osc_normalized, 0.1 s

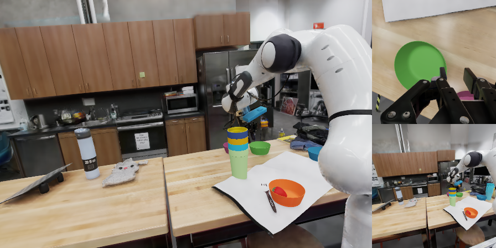R 664 -147 103, -6 -28 -96, -18 95 -26, 34. Camera -222 447 479, 94 -24 -24, -27 -96 -10

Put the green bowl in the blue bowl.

[0.000, 0.000, 0.000, 0.003, 0.002, -0.001, 0.23]
